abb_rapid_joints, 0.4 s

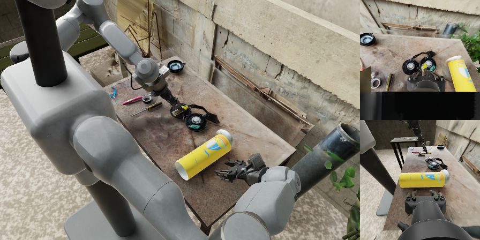R joints 26 5 -87 89 45 13 -62, 377 -312 82, 6 71 -71, 100 -8 0, 59. L joints 144 56 -92 -117 -143 -1 -56, 449 19 115, 46 -20 -87, -13 -98 15, 22. Camera -75 -571 926, 44 50 -75, 75 -66 0
T_ROB_R: MoveAbsJ [26.2,4.7,-87.1,89.2,44.7,12.8,-62.3], vmax, fine, tool0;
T_ROB_R: g_MoveTo 59.1;
T_ROB_L: MoveAbsJ [144.2,56.2,-91.7,-116.6,-143.1,-1.2,-56.0], vmax, fine, tool0;
T_ROB_L: g_MoveTo 21.9;

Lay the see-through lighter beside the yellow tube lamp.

T_ROB_R: g_MoveTo 59.7;
T_ROB_L: MoveAbsJ [147.0,63.1,-94.1,-116.6,-144.9,-8.1,-59.4], vmax, fine, tool0;
T_ROB_L: g_MoveTo 0.0;
